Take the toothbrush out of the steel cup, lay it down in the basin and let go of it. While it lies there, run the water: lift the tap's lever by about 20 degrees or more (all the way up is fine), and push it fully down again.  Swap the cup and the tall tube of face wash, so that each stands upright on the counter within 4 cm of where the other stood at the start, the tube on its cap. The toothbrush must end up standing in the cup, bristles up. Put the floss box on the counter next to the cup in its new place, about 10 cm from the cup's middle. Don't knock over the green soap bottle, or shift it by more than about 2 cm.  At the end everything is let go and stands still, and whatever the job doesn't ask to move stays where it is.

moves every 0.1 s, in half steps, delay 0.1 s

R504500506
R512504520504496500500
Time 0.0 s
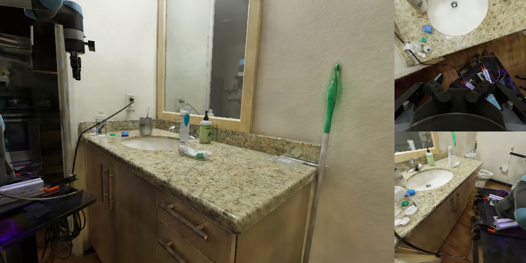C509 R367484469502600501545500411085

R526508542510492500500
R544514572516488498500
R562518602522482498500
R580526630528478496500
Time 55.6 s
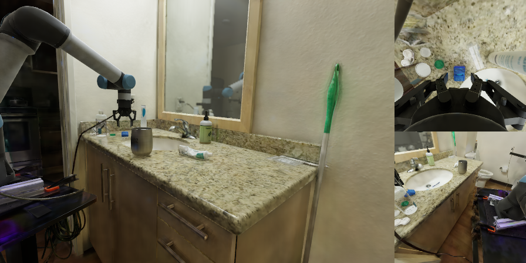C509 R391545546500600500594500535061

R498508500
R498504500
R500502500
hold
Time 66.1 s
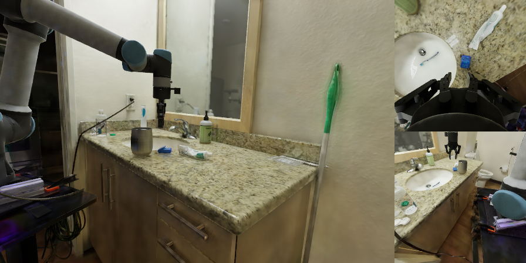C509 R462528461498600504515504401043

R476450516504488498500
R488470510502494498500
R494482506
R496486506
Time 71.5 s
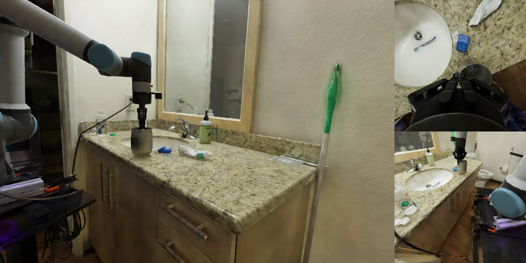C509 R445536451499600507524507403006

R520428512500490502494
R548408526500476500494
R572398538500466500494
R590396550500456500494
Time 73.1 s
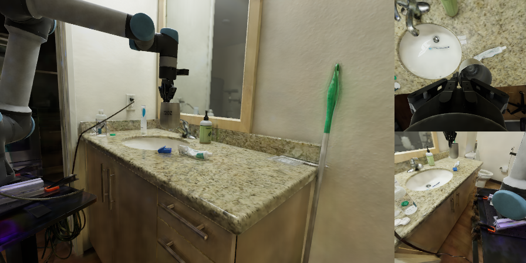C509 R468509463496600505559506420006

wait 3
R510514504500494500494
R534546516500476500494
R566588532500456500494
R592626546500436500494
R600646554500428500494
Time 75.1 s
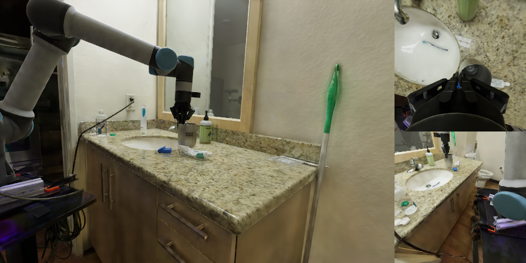C509 R484532472495600503586506449006

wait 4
R500504500
R500510500
R500516500
R500520500
R502520500
R502520502
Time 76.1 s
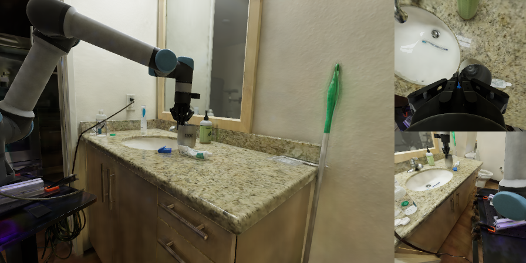C509 R483534472495600503585506448006

R502516502500500500523
R502512500500500502523
R502508500500500502523
R500506500500500500523
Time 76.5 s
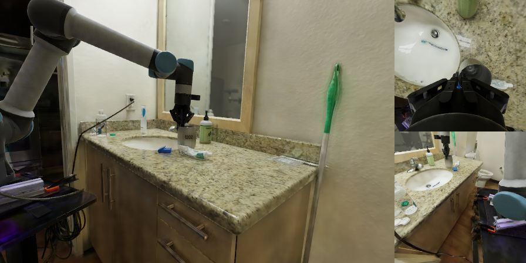C509 R483535472495600503585506448008

R502504502500500500519
R502502502500500500505
R502494502
R502486500
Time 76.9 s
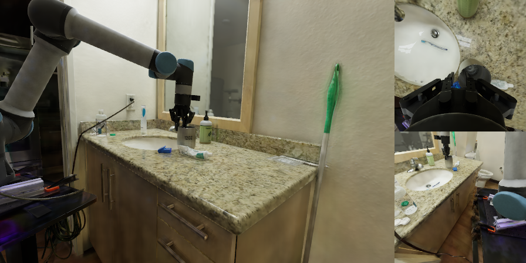C509 R483536472494600503585506448029

R500452500
R500420500
R486400514
R470390526
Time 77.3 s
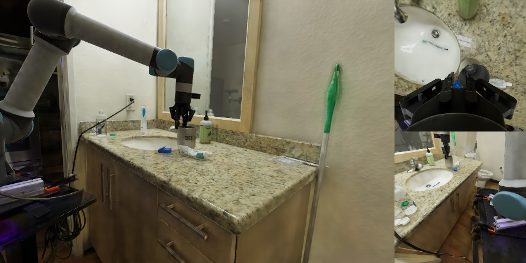C509 R483532472494600503585507448029

R470412526
R476438520
R484460512
R492476508
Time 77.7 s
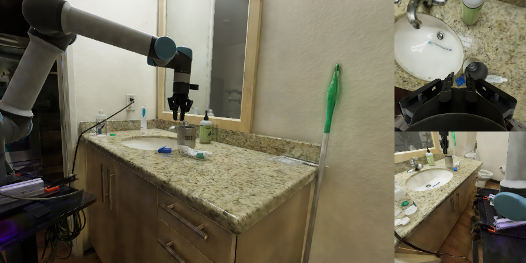C509 R480522474494600503585507448029

R496484504
R498486504
R500490502
R500492502
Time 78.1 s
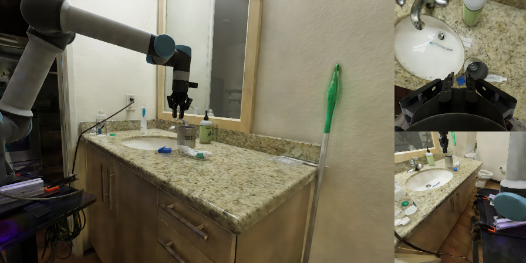C509 R480521475494600503585507448029

R500496500
hold
hold
hold
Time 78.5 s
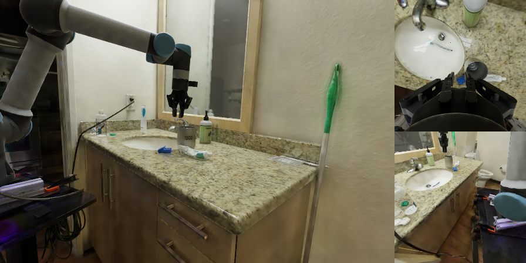C509 R480519475494600503585506448029

hold
R498512508498494500500
R488534530494478498500
R470568566488456494500
R448606604482428490500
R420642638474404488500
R393668662468384486500
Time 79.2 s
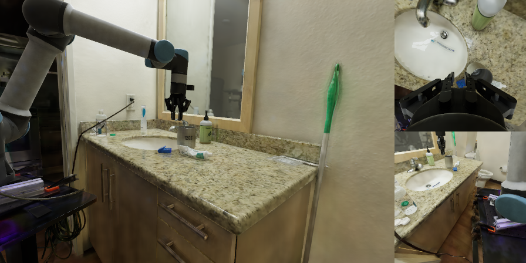C509 R477525482497600499593502462029

R410638630472404488500
R390646636470396488500
R376648636466392488500
R358652638464386486500
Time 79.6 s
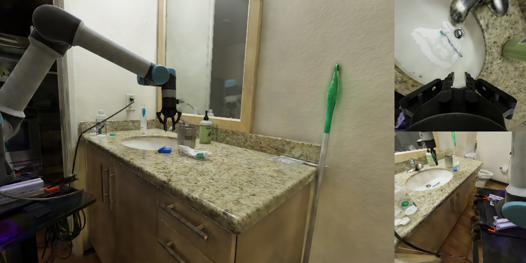C509 R465542500506599488600494505029

R384622606470410490500
R382612594472414490500
R394596576474426492500
R412578560478440494500
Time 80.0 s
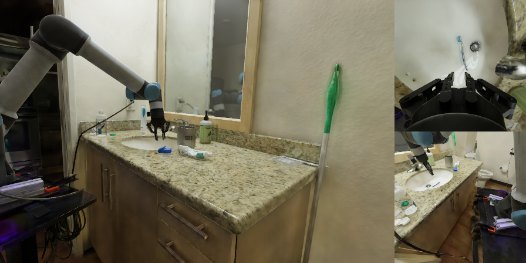C509 R451557514518596480589493546029

R436558540484458496500
R460538522490476498500
R476526510494488498500
R488518502496494500500
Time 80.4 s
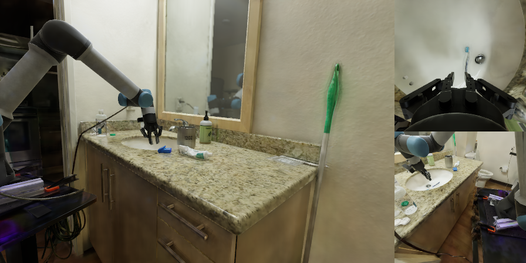C509 R443563520525594478578494563029

R492514498
R496512498
R496510496
R498508498
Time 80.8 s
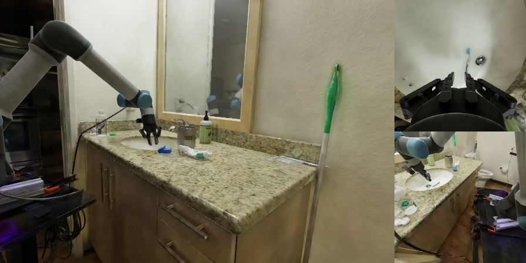C509 R441565520525594478576495564029

R500504498
hold
hold
hold
